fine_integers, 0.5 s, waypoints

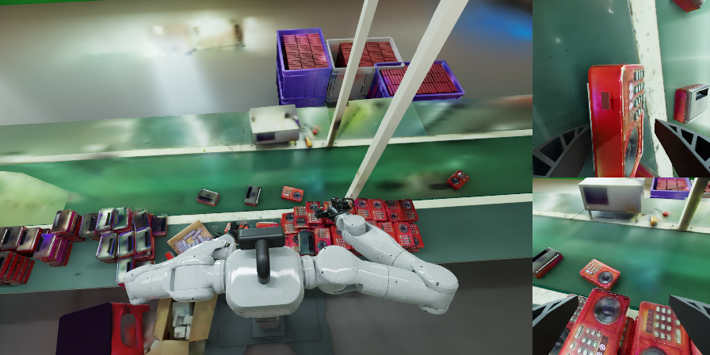R 363 -293 211, 78 23 -59, 26 -97 -4, 89. L 323 130 45, 60 -16 -79, 76 -21 62, 66. Camera -190 -9 1378, 52 -2 -85, -6 -100 -2
36278,-29350,21143,-26508,-3192,-13431,8920,32257,12963,4485,20320,15573,5438,6580

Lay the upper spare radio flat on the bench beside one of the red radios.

42433,-19407,20659,-26412,-3295,-13394,8920,28299,14259,7115,20400,15634,5279,6650
